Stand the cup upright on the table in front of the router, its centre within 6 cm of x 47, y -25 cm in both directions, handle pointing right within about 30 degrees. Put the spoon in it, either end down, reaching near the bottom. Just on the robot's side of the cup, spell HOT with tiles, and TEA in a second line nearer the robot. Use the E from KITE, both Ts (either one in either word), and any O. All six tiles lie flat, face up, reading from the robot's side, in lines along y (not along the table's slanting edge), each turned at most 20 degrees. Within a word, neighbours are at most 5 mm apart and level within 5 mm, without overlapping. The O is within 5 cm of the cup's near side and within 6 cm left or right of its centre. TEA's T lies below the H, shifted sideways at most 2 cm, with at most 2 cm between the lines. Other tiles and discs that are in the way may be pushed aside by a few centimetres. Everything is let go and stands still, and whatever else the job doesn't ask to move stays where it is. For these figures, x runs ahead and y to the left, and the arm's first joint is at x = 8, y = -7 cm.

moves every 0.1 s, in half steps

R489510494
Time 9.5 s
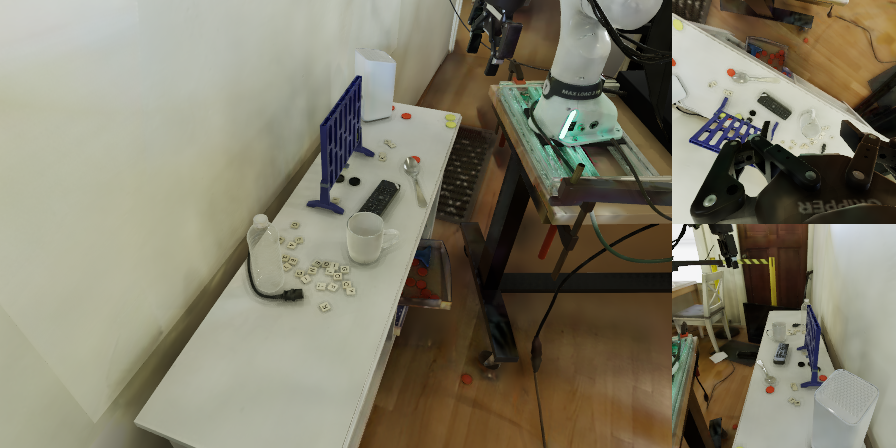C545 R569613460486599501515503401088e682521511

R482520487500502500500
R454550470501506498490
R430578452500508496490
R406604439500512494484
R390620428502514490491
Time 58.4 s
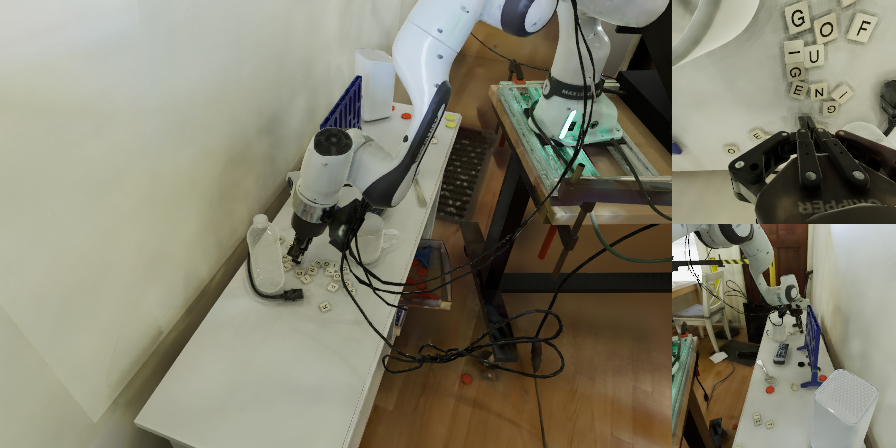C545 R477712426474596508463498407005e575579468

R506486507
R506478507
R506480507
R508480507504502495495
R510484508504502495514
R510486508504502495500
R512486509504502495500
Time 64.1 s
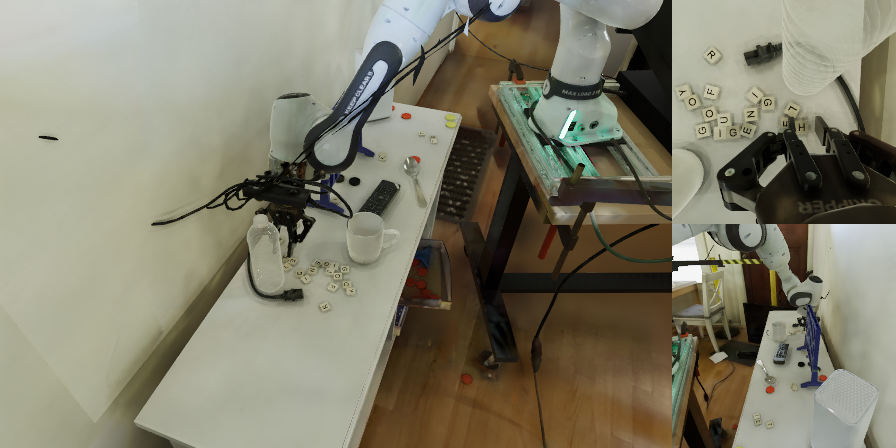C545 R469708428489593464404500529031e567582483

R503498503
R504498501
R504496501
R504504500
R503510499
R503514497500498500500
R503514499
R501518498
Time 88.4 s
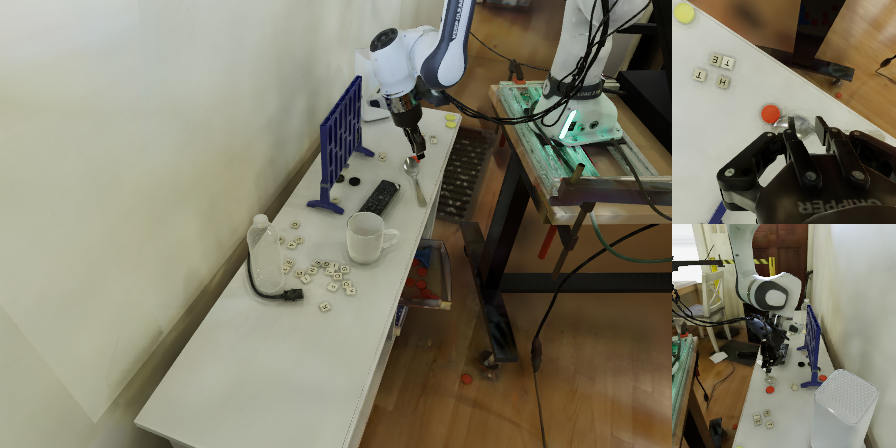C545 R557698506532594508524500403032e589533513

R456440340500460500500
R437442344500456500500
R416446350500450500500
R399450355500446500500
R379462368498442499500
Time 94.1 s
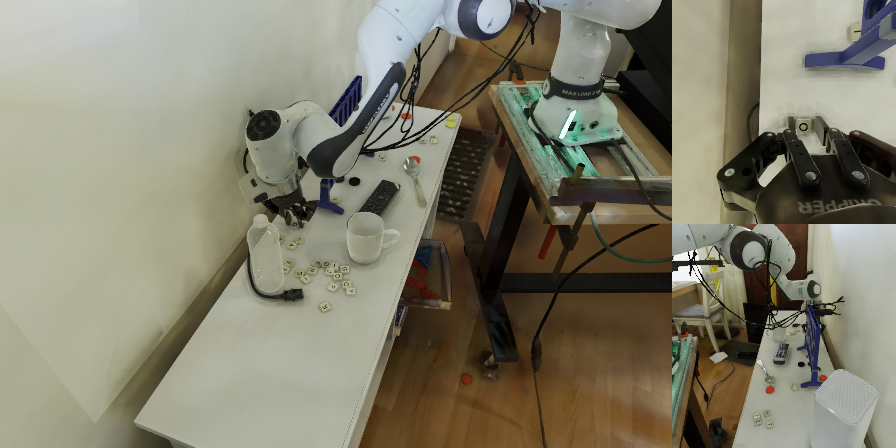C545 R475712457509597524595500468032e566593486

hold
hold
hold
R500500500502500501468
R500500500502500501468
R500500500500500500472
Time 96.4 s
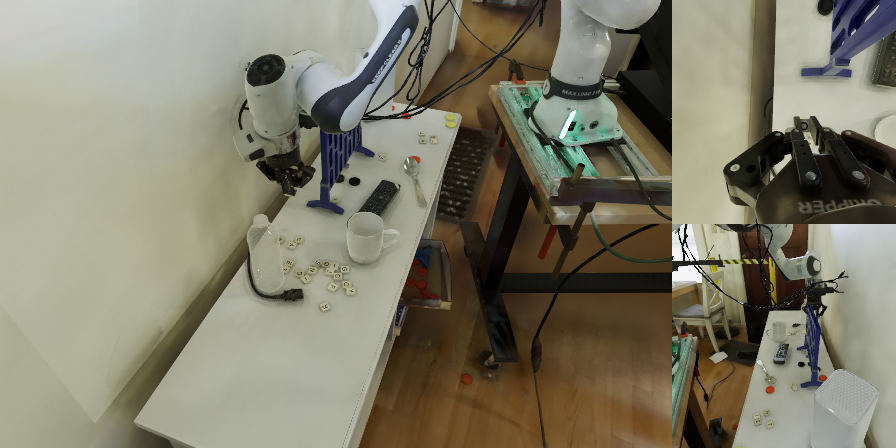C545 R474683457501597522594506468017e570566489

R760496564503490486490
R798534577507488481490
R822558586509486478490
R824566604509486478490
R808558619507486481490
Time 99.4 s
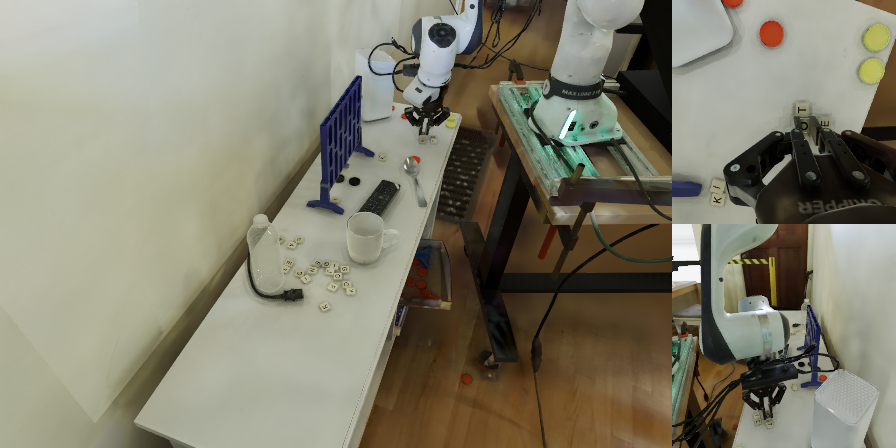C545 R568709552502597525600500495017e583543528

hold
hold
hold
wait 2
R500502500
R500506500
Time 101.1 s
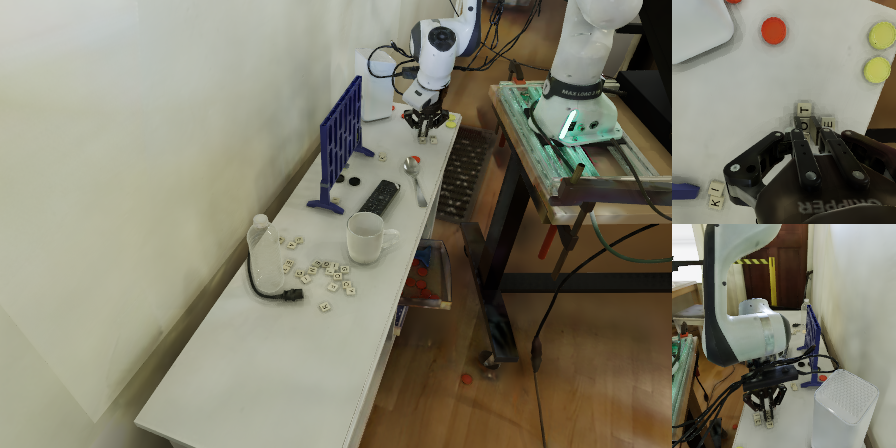C545 R568711552501597526600500495017e582544529

R502508501
R500504500
hold
hold
hold
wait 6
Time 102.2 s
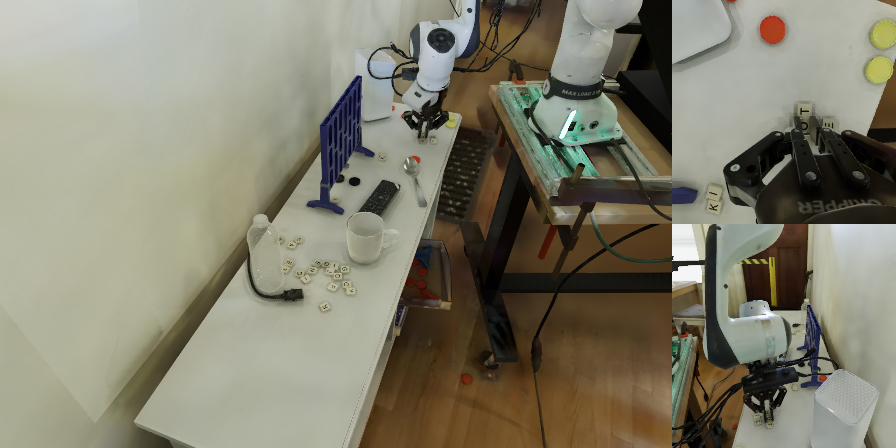C545 R568712552502597526600500495017e582545529

R501498498500500500514
R501498498500500500509
R501498498500500500509
hold
hold
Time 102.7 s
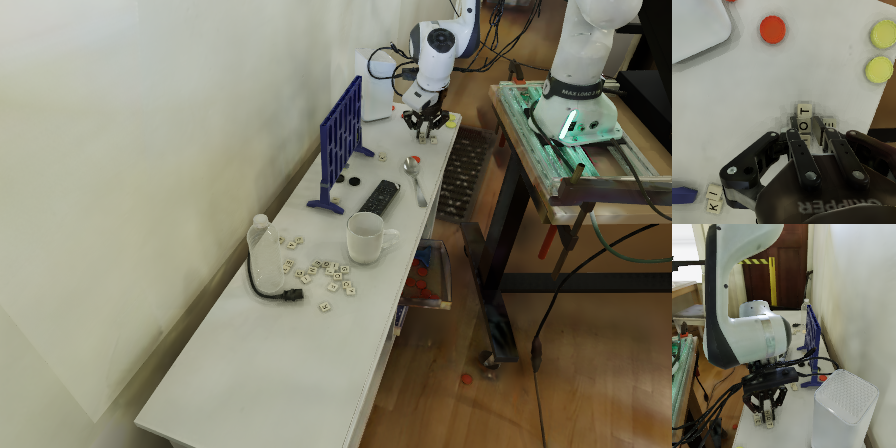C545 R568712552501597526600500495025e582545529

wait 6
R501492498
R501486498
R500478500
R504470501500502500500
R499460485501518498500
R494458476501526498500
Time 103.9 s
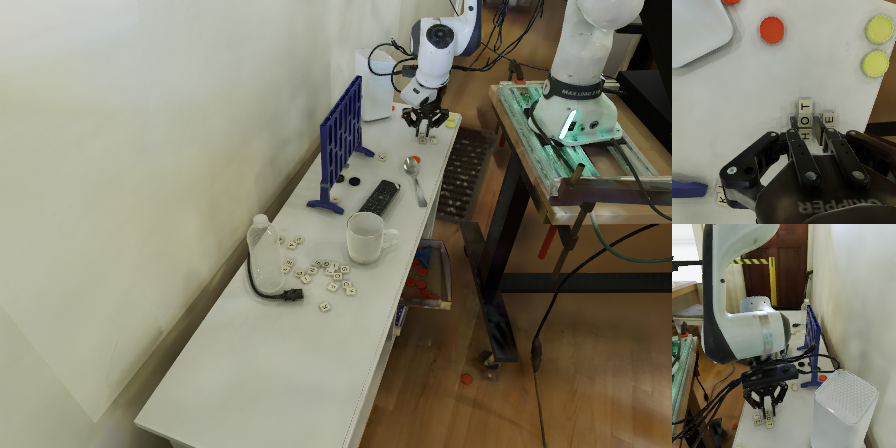C545 R567709550502597524599501489025e583542527

R485454460503536499500
R488456457503534499500
R483452438503546497500
R493456450502542494500
R482446423502558494500
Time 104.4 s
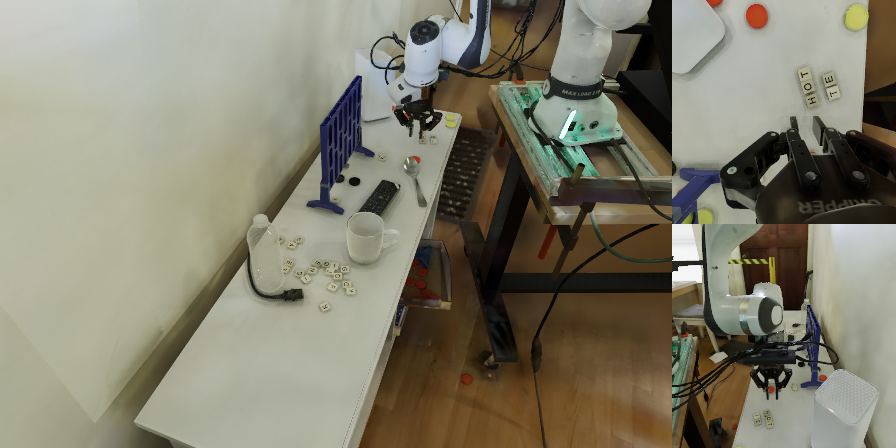C545 R560703538508597523592502460025e587536518

R471438395500574494506
R460430374500588494506
R454426363500594496500
R447426362500598496500
R438434363501602496500
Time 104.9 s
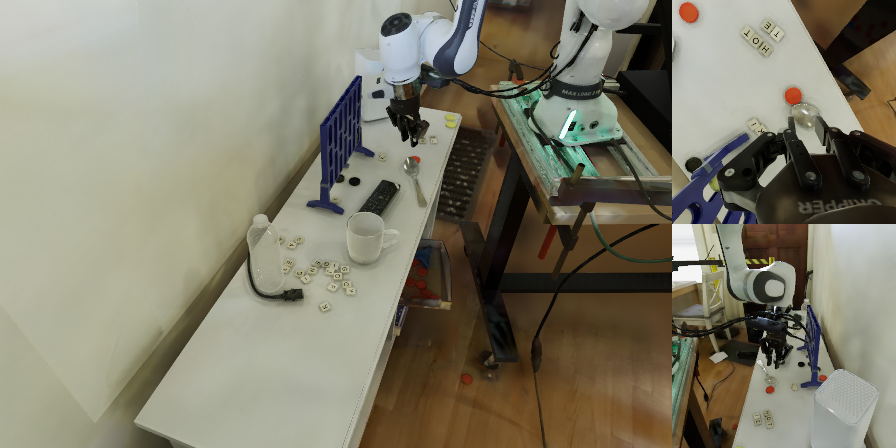C545 R551691512519597513555500417032e595528513

R432442363500604496500
R425454365500608494500
R420464363500610494500
R419474369500616494500
R421486376498622493500
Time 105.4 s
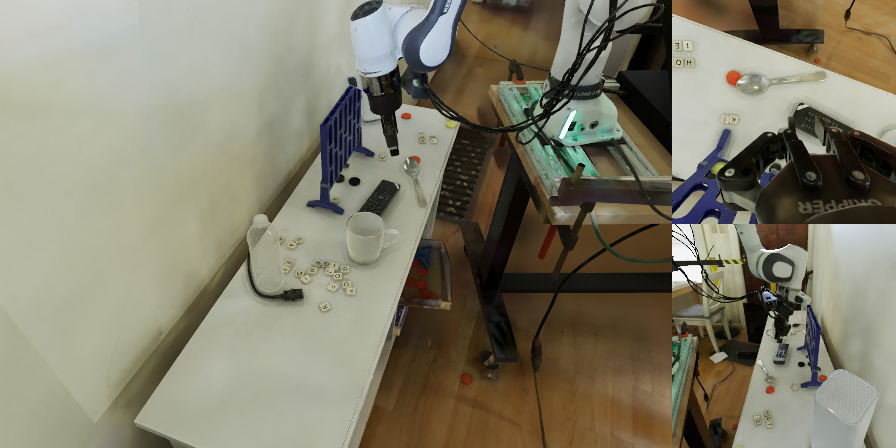C545 R536681487522598497489499401032e596527507

R422500385497628490500
R422508391497630490500
R416514393497630490500
R411520391497632492500
R408522392498632495500
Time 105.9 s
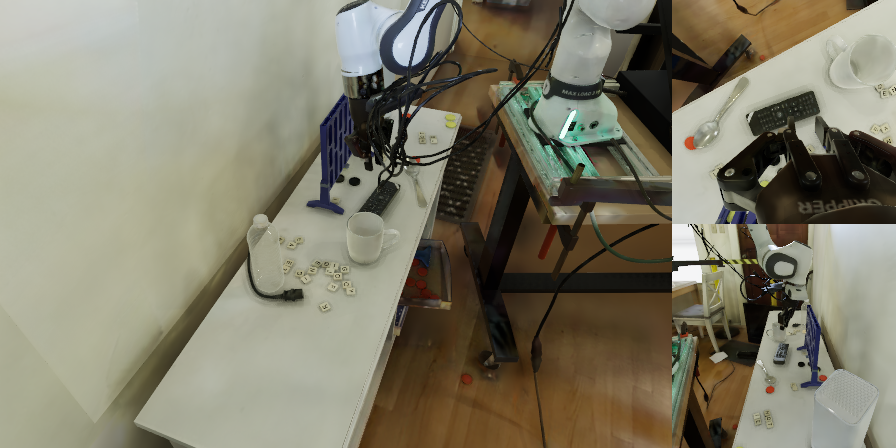C545 R522678466513597479419498441032e592530502

R407526396498632495500
R402530403498632495500
R398532408498632495500
R381542414498606495500
R365550417500580496500
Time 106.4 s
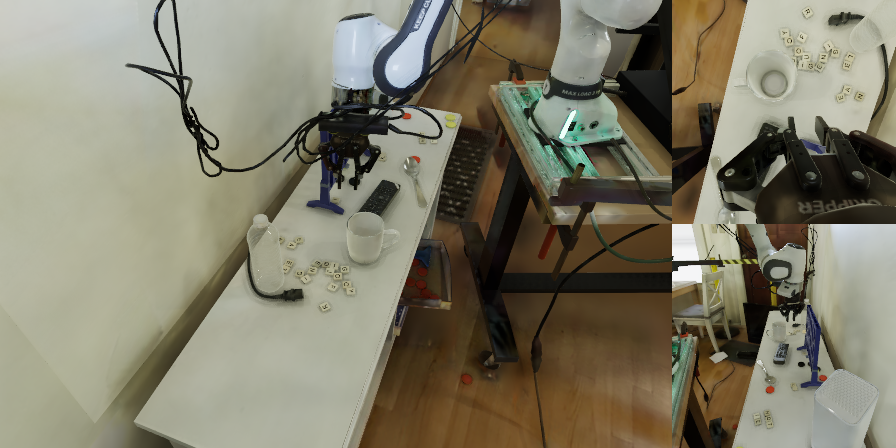C545 R505678448495596474401498514032e588537492

R342562427500552496500
R325576438500536496500
R337604451500524494500
R350630462502516494500
R395652477504508495500
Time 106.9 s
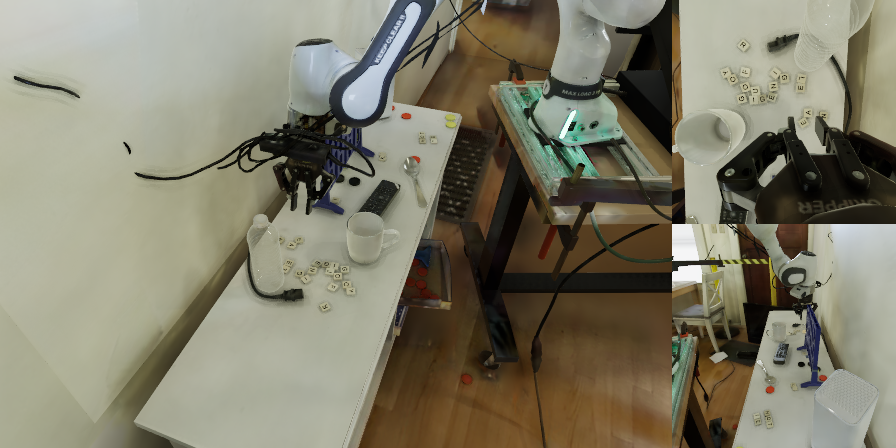C545 R479686438489596474406498534032e577555483

R435664484504504495500
R467642492504502495500
R481614495
R486572497
R488544498
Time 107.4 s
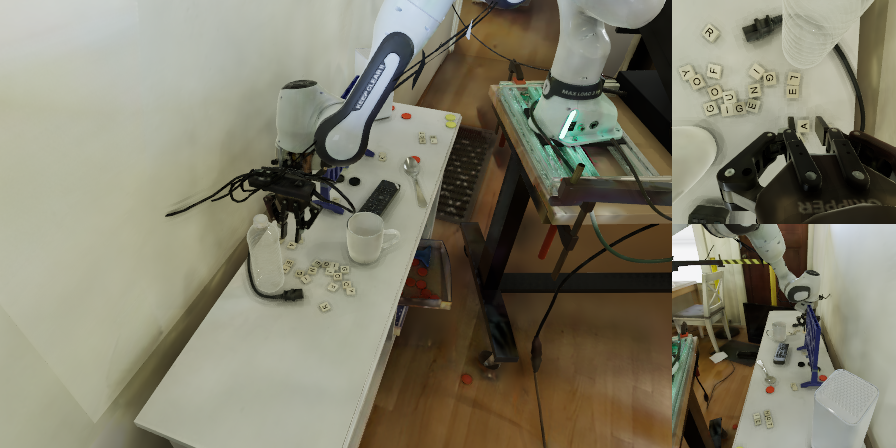C545 R474705436490596475406499535032e570573480

R492528499
R496524500
R501526503
R504530506
R506530507
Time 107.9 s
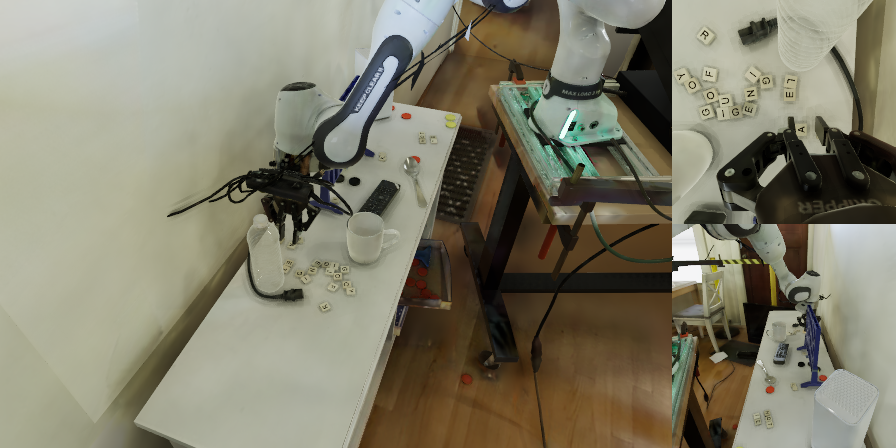C545 R472706436489596475407499536032e570575480

R504522506
R501512503
hold
R498494499
R500492500
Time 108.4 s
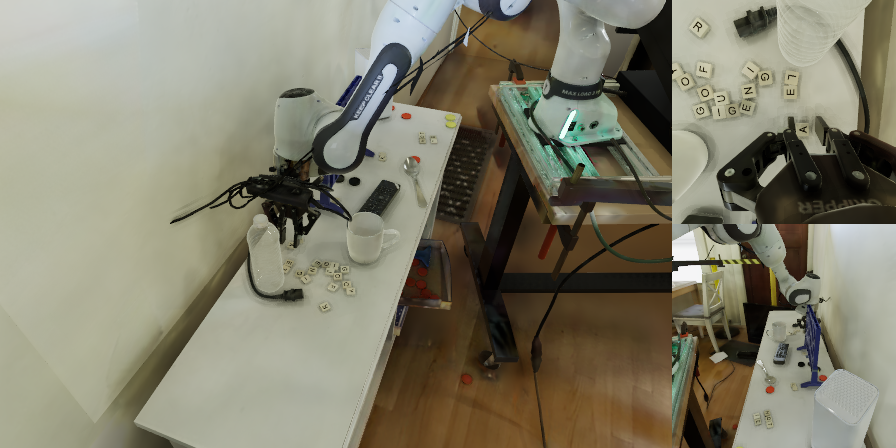C545 R472708436490597476407500536032e570577479

R502494501
R504498501
R504498501
R504498501
R504498501
R504498501
R504498501
R504504501
R506510502500498500500
R506516502
R506516502
R504520501
R502520501
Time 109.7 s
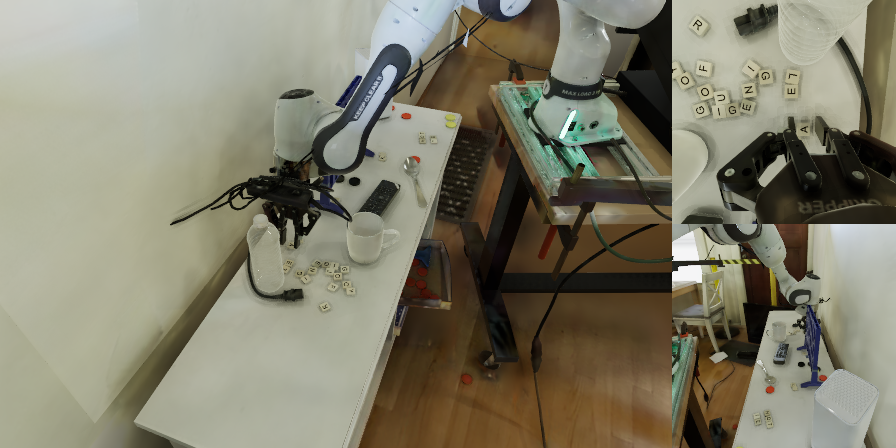C545 R473709436491597476407500536032e570578479

R500520500
R498518499
R496514499
R494512498
R493510497
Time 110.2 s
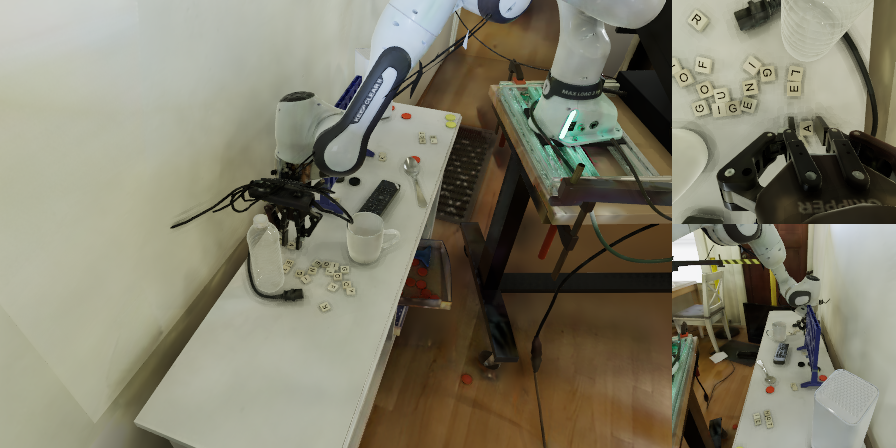C545 R474711437492597477407501536032e569578479

R493510497
R493508497
R491506496
R491504496
R493502495
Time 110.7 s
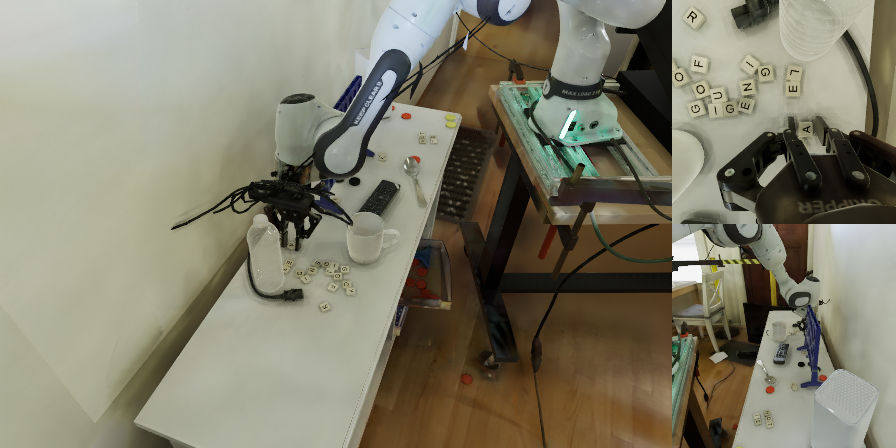C545 R473712437491597477407500536032e569579479

R497500497
hold
hold
hold
hold
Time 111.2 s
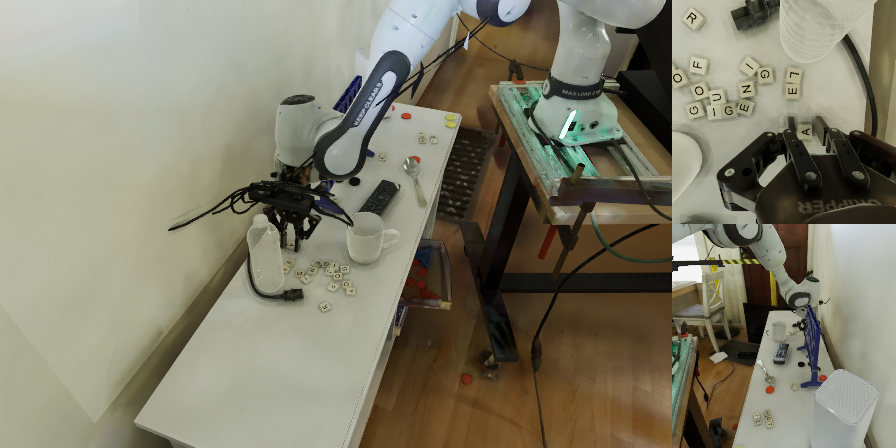C545 R473712436490597476406499535032e569580479

hold
hold
hold
hold
hold
R502498501498498499468
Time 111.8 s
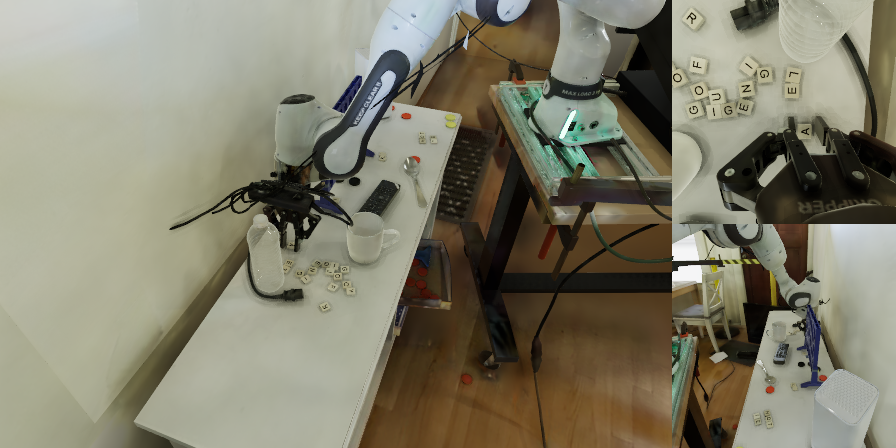C545 R473712436491597476406499535030e569580479

R502498501500498500468
R502498501500500500472
R502498501501500498481
R502498501501500498483
R502498501501500498483
R502498501501500498483
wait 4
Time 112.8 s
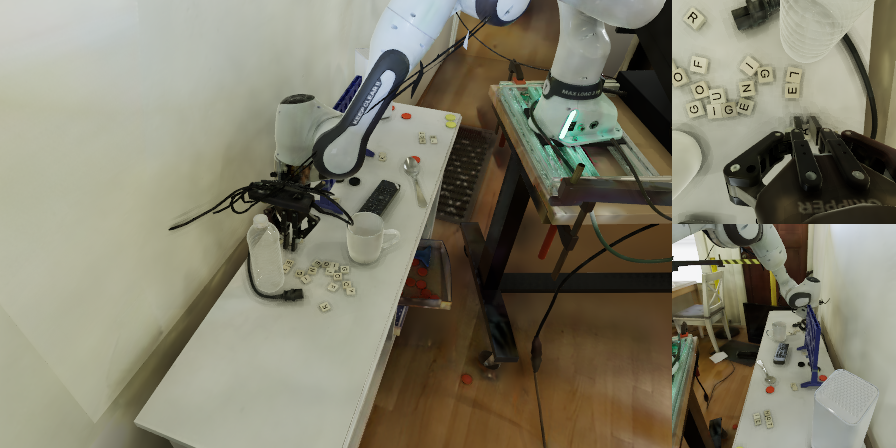C545 R473712436491597476406500534017e569580479

R502484501
R502470501
R501428503500496500490
R503390503500492500490
R524354516503484499490
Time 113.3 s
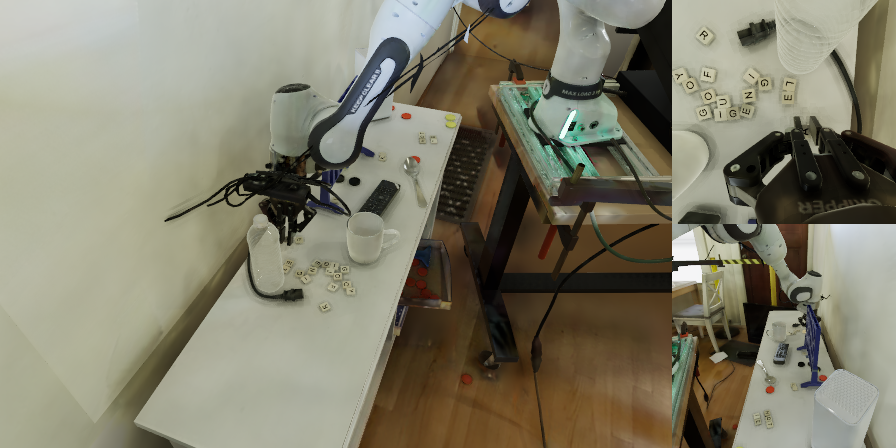C545 R471703435491596474405500532017e570574480

R546334526503476499490
R592346550503446497490
R632368569505422498490
R664396588503402497490
R680416594503394499490
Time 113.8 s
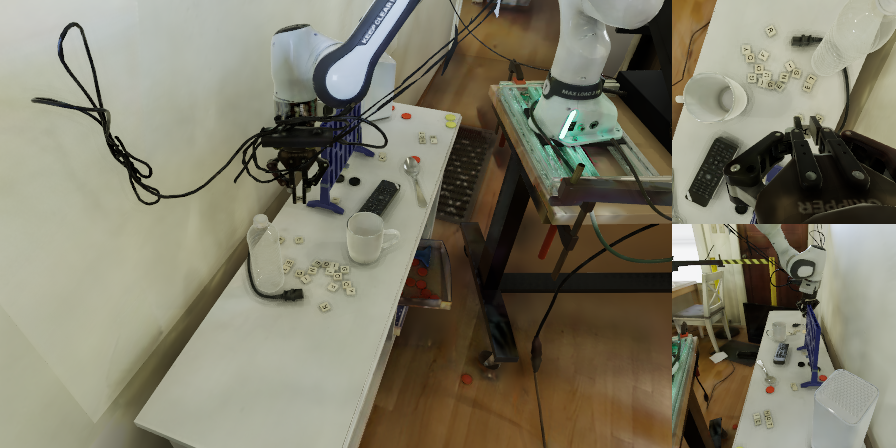C545 R483678442502596474400500493017e578551488

R684434602500390500490
R682444607500388500490
R674458617501384503490
R664470626501382503490
R652488635499382504490
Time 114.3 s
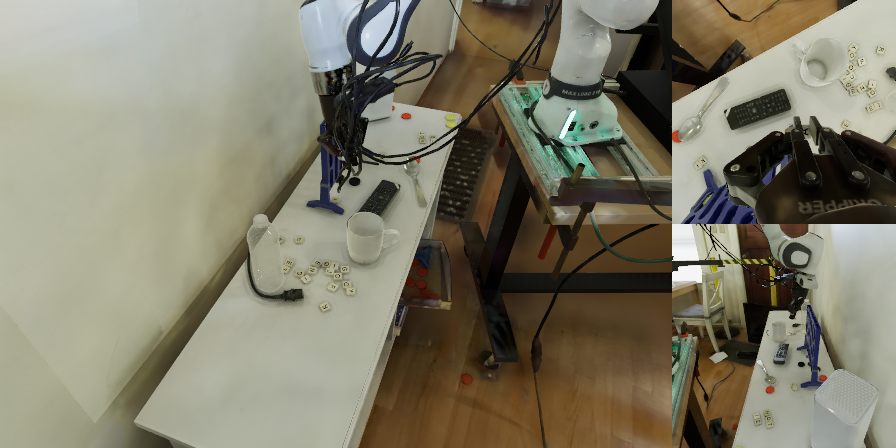C545 R512670462520596482430501429017e589534499

R644500640499382504490
R632512642499380504490
R625520644499380504490
R618528641499388504490
R608534639496396505490
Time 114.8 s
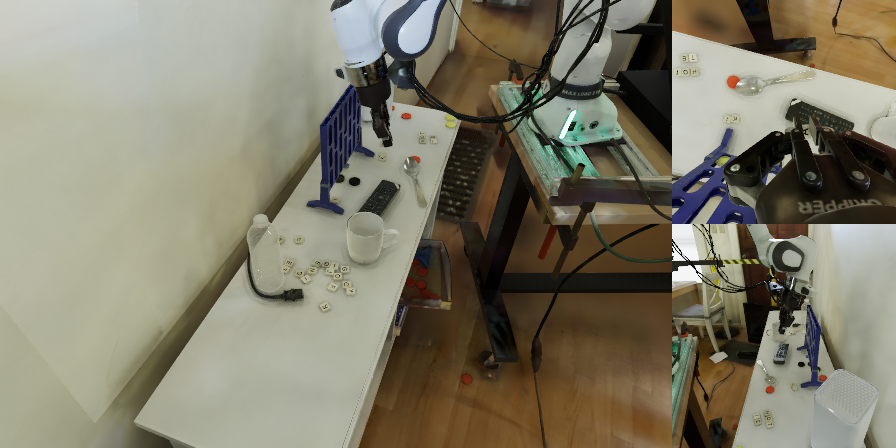C545 R535675489529596499496501400017e597527506

R599542640495400507490
R591548644495404507490
R587552644496404509490
R582554640495404509490
R580554637495404509490
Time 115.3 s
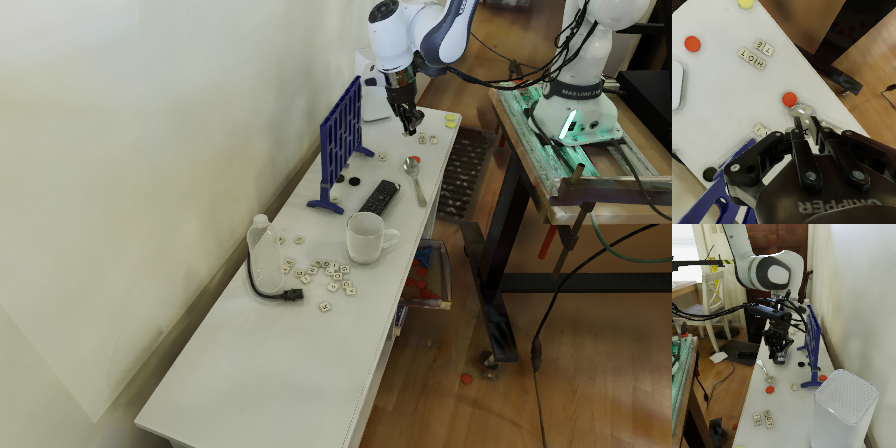C545 R553685518525596516554500416017e599525513

R578554632493406506490
R577556630493406506490
R576562627492406505490
R566562613490414505490
R550550577491432501490
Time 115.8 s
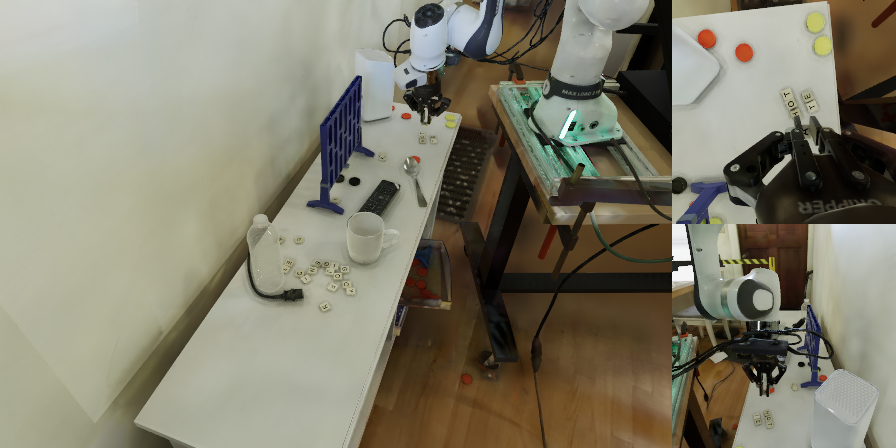C545 R569695546512596526591500458017e596528520

R528544551493448502490
R516540538495456502490
R501532526497466503490e450546507
R507544533495468502490e460550545
R506540524493478502490
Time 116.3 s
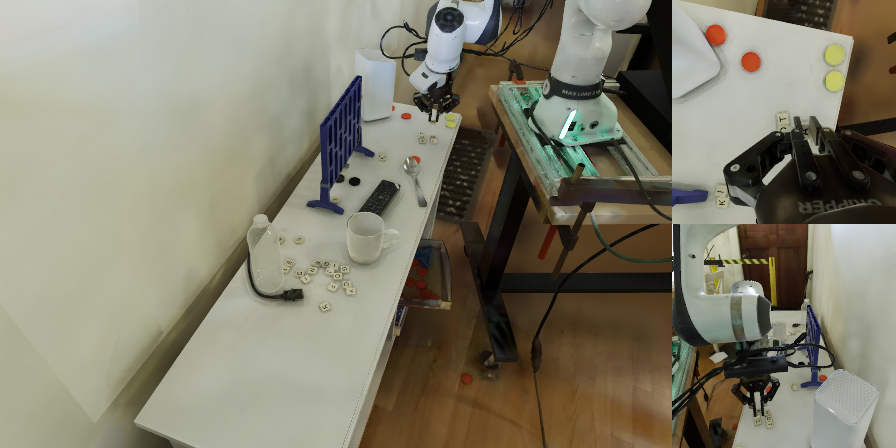C545 R575700555505596528599499484017e589535523

R514552535493474502490
R510554525493482502490
R503556510493490502490
R496542494491498501490
R491530484493500502490
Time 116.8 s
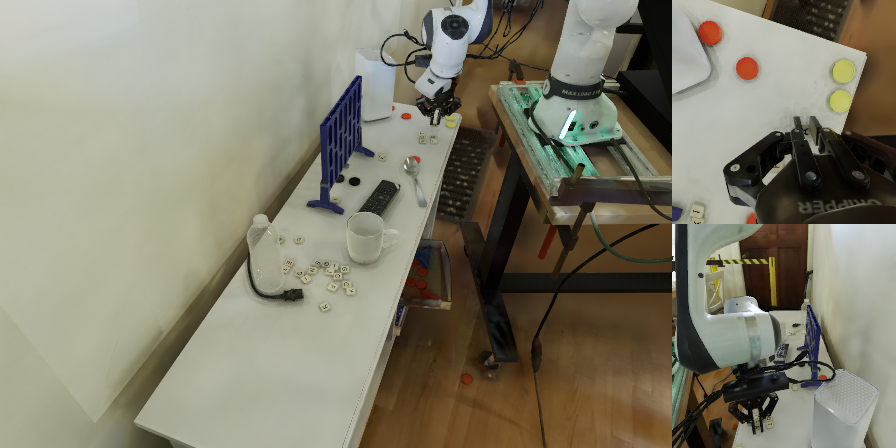C545 R578707561503596528600499494017e587540534

R490518481493500502490
R492512482493500502490
R496508483493502502490
R499506485493502502490
R499506485494502500490
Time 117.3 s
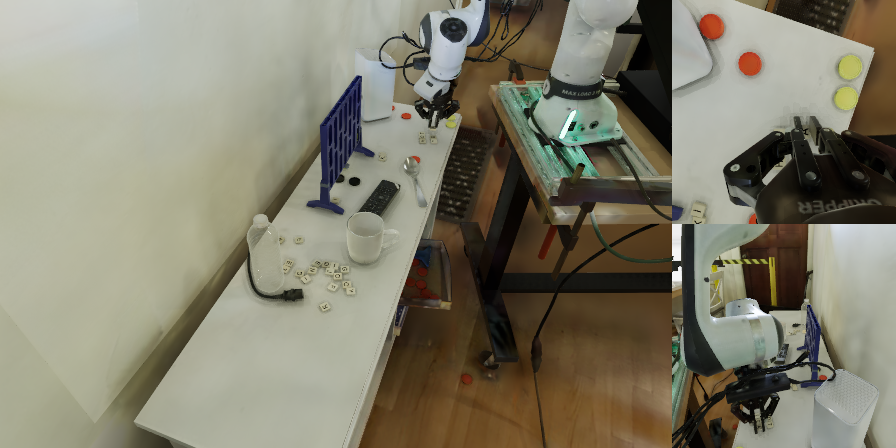C545 R577708560502596527600499494017e586541534

R501506487
R501504492
R500502496
hold
hold
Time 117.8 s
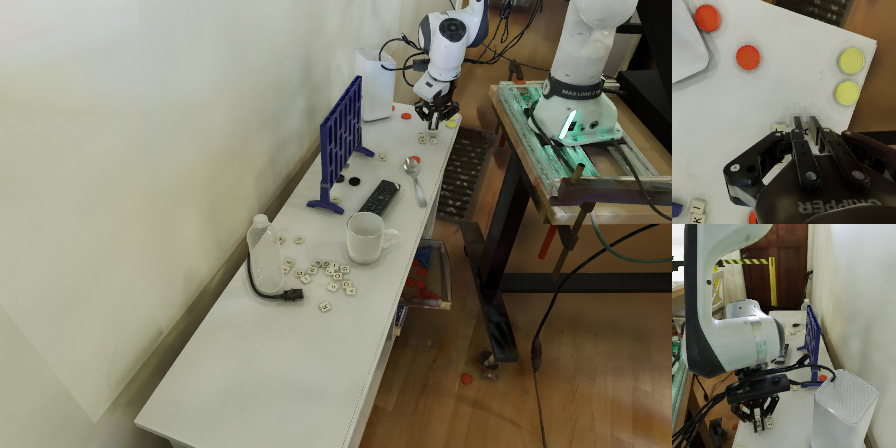C545 R577709559502597525600499494017e586542535

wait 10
R501504498
R500508496
R500512496
R500518496
R499518497
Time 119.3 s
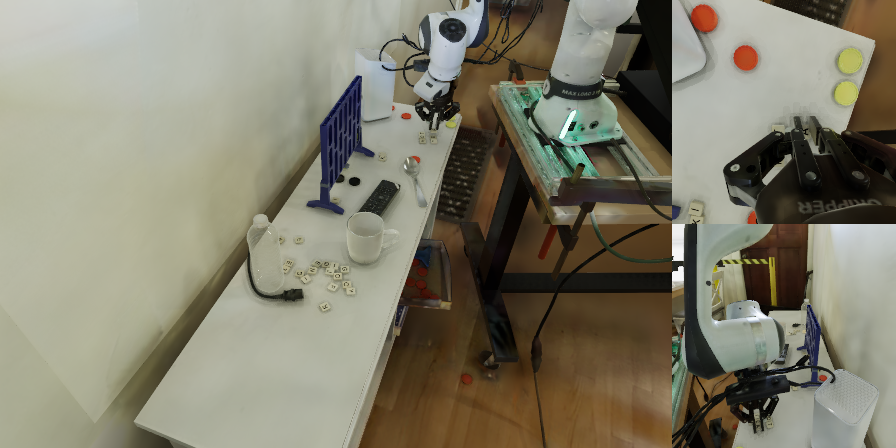C545 R577710559503597525600498494017e586543535

R496518499
R496516500
R496512500
R496510500
R496508500
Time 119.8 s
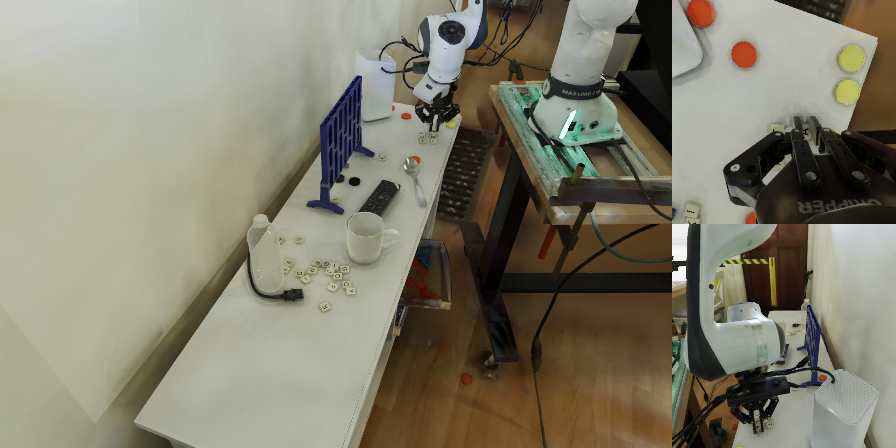C545 R577711558504597525600498494017e585544535

R495508502
R497508503
R499506504
R501504503
hold
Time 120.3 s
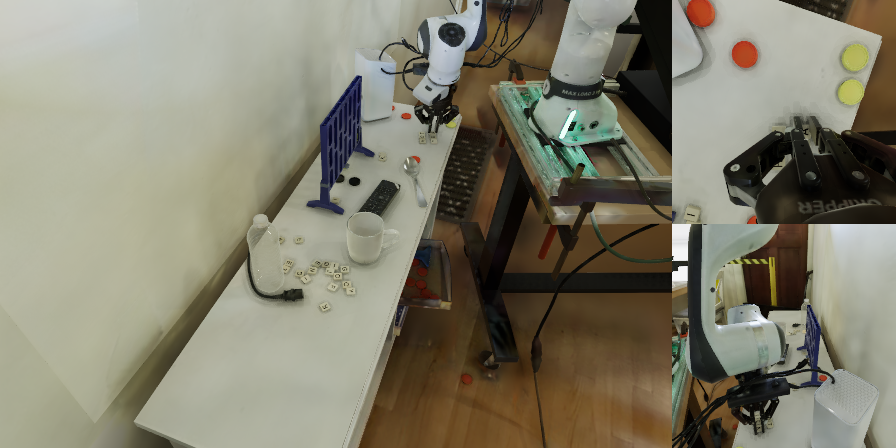C545 R577712559503597525600499494017e585544536

hold
hold
hold
R498498499500500500514
R500498500500500500509
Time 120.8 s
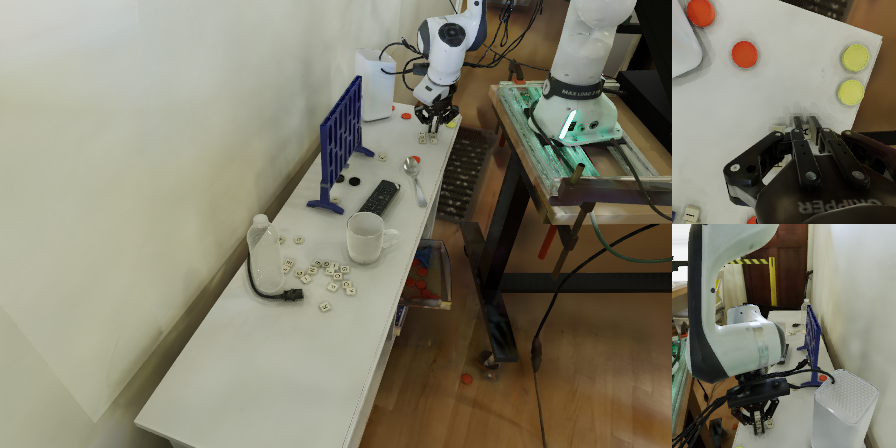C545 R577712559503597525600499494020e585545536

R500498500500500500509
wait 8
R500492500
R500486500
R500476500
R500468500
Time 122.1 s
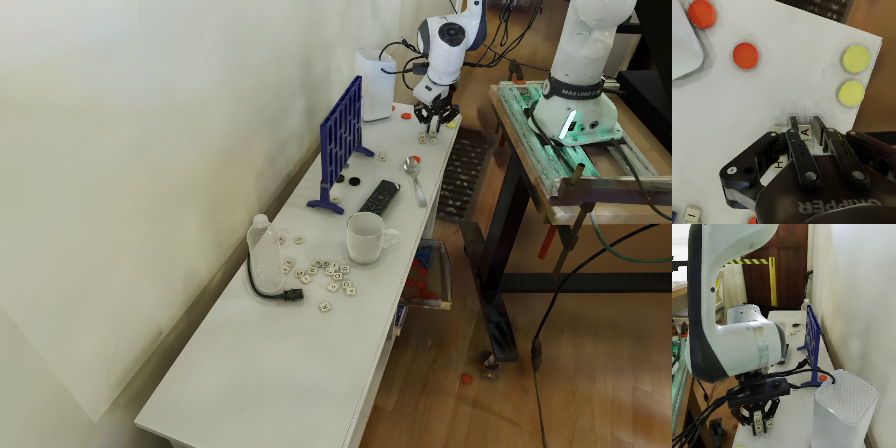C545 R577712559502597525600499494025e585544535

R486452465497518501500
R474442432496534500500
R474446432496528500500
R470454422497524501500
R473460424497524501500
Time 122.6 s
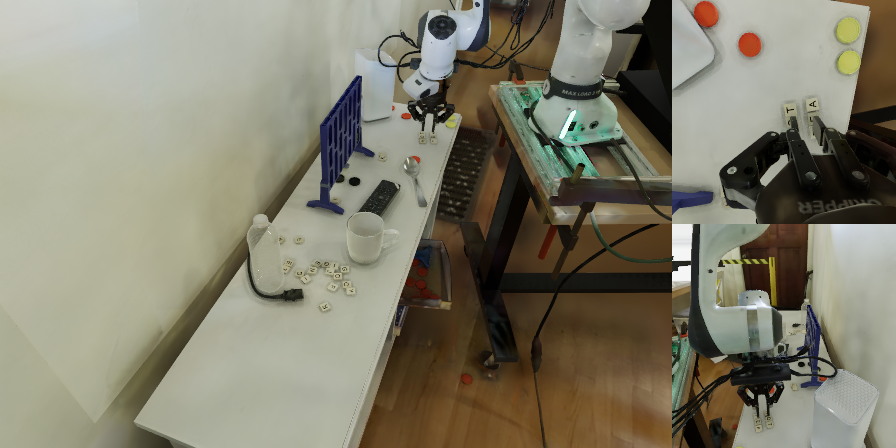C545 R570705550506597523597500476025e584540522

R469462411496534500500e549442467
R482464425496530500500e556442498
R474452405494538500514
R465442388494548500514
R451436370493558502512
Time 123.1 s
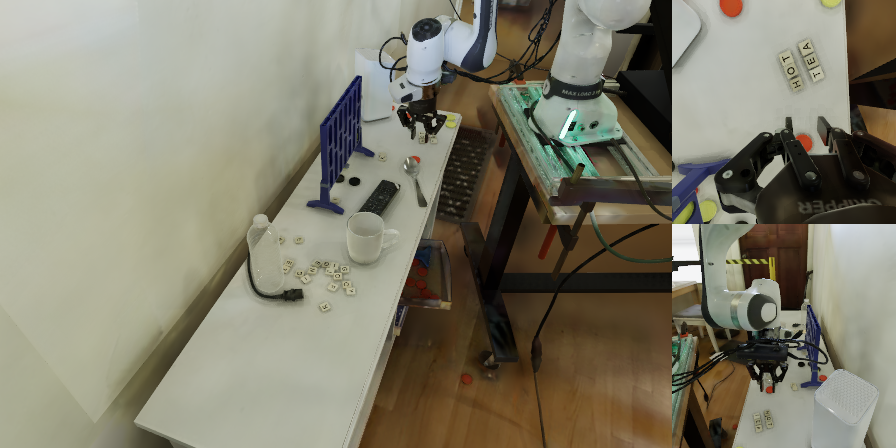C545 R561701530509598517587501450038e589533517

R445434357493560502500
R445436353493562502500
R445440353493566502500
R439446355495568502500
R432450357496570505500
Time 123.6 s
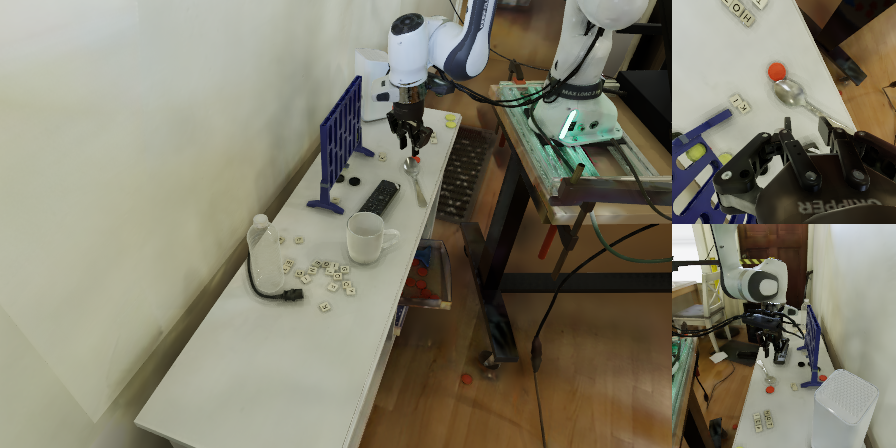C545 R548691501510599508560500420040e596527511

R429456355496570505500
R429460349499570504500
R429464343499566504500
R427468338499564502500
R428476336497564501500
